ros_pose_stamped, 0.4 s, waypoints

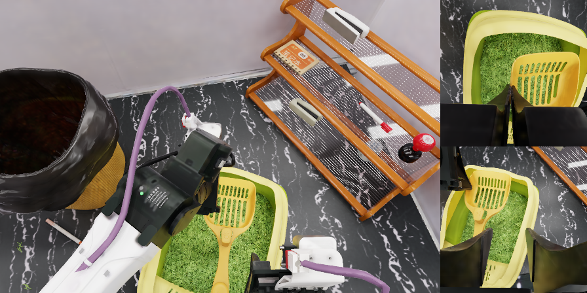R 178 -92 272, 89 -12 -44, -16 -99 -5, 50. L 319 -4 198, 44 -24 -87, -32 -94 10, 2. Camera 150 -7 743, 44 -7 -89, -17 -98 -1
right_pose: {position: {x: 0.1776, y: -0.0925, z: 0.2717}, orientation: {x: 0.845, y: -0.083, z: 0.528, w: 0.020}}
right_gripper: {position: 0.0498}
left_pose: {position: {x: 0.3192, y: -0.0041, z: 0.1978}, orientation: {x: 0.956, y: -0.143, z: 0.242, w: 0.088}}
left_gripper: {position: 0.0016}

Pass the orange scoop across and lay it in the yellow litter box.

right_pose: {position: {x: 0.1756, y: -0.2209, z: 0.2916}, orientation: {x: 0.895, y: -0.076, z: 0.438, w: 0.034}}
left_pose: {position: {x: 0.3479, y: -0.0244, z: 0.1089}, orientation: {x: 0.951, y: -0.193, z: 0.239, w: 0.042}}
left_gripper: {position: 0.0000}
